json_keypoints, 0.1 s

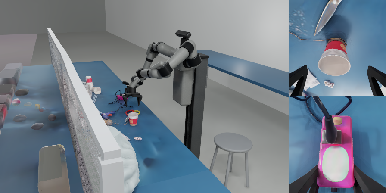R 308 -470 30, 70 5 -71, 7 -100 0, 43. L 396 7 133, 5 19 -98, -100 4 -4, 89. Camera 938 1687 843, -33 -88 -34, -93 36 0
{"right": {"points": [223.8, -476.6, 115.5, 306.0, -438.8, 30.5, 310.4, -502.0, 30.2]}, "left": {"points": [389.3, -15.7, 250.8, 341.3, 9.6, 130.7, 449.7, 5.1, 135.6]}}

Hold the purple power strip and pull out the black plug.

{"right": {"points": [223.6, -474.5, 118.2, 304.6, -447.3, 33.2, 308.6, -466.9, 33.1]}, "left": {"points": [383.6, -14.4, 254.1, 335.2, -10.4, 131.4, 444.9, -9.7, 137.3]}}
